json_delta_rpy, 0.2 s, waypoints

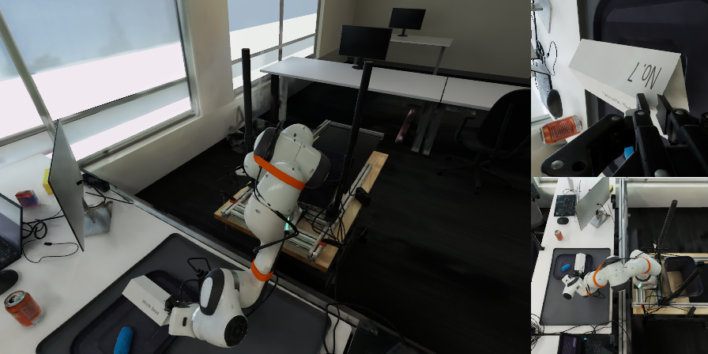R -569 16 83, -3 83 -55, 3 -55 -83, 14. Camera -782 -523 951, 66 48 -58, 59 -81 0

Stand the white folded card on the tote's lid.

{"arm": {"position": {"x": -3.7, "y": -1.4, "z": -20.2}, "rotation": {"roll": -3.0, "pitch": -1.2, "yaw": 0.9}, "grip": 0.00}}
